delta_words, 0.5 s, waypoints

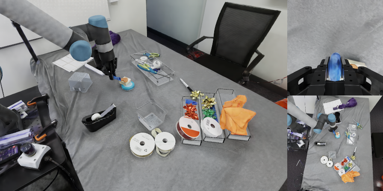R -192 514 727, 6 100 -3, 36 0 93, 18. Camera 599, -3 68 74, 100 4 0

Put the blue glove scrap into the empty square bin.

R right 139 up 34 near 143 tipaway 9 cw 19 tipright 3 close 18
